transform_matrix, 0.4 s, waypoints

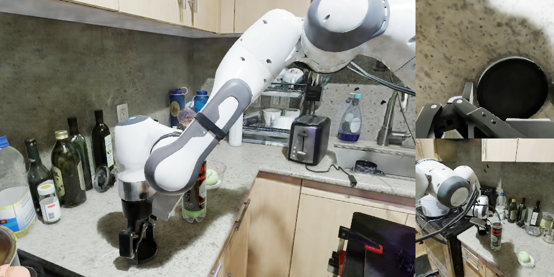R 631 220 3, -1 0 -100, -33 94 0, 87. Camera 211 573 483, 51 -80 -32, -84 -54 1
matrix: -0.943 -0.332 -0.006 0.631 -0.332 0.943 0.001 0.220 0.005 0.003 -1.000 0.003; gripper: 0.087

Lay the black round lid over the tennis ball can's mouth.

matrix: -0.943 -0.334 -0.005 0.629 -0.334 0.943 -0.001 0.220 0.005 0.001 -1.000 0.007; gripper: 0.038
